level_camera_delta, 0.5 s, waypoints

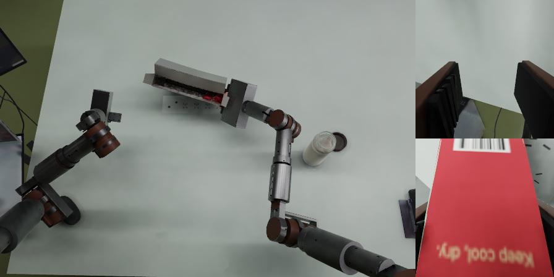R 40 1106 587, -56 59 58, -25 55 -80, 42. L -323 1008 475, -14 86 48, -19 45 -87, 37. Camera 1191, 0 93 36, 100 0 0

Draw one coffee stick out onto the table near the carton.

R507510493531517481498 L530502504508527513499
